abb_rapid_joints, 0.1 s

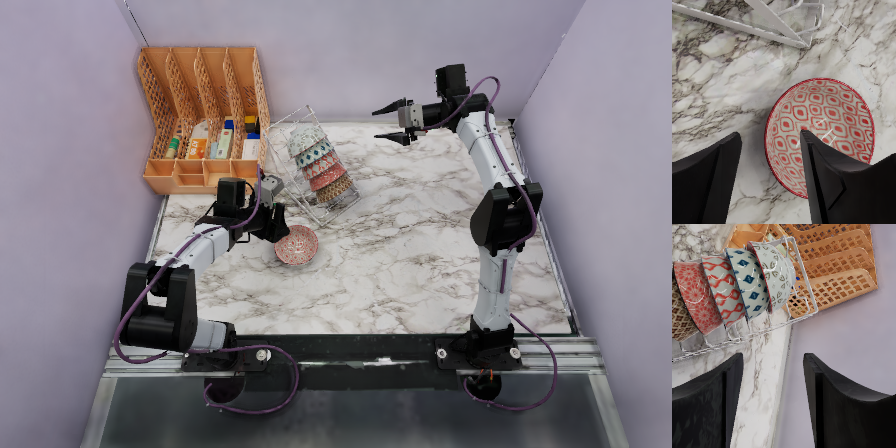R joints 10 125 127 -52 -73 -99, 490 -67 285, 2 97 -23, 67 16 73, 50. L joints -7 80 41 -8 31 10, 317 184 89, 51 -58 -64, -58 -78 24, 50. Camera -168 42 961, 49 -1 -87, -1 -100 0
T_ROB_R: MoveAbsJ [9.7,125.3,126.8,-52.2,-73.0,-98.6], vmax, fine, tool0;
T_ROB_R: g_MoveTo 49.7;
T_ROB_L: MoveAbsJ [-7.3,79.5,41.0,-8.0,30.7,10.0], vmax, fine, tool0;
T_ROB_L: g_MoveTo 50.0;

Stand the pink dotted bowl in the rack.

T_ROB_R: g_MoveTo 50.1;
T_ROB_L: MoveAbsJ [-7.2,81.2,36.8,-1.8,30.8,9.8], vmax, fine, tool0;
T_ROB_L: g_MoveTo 50.4;
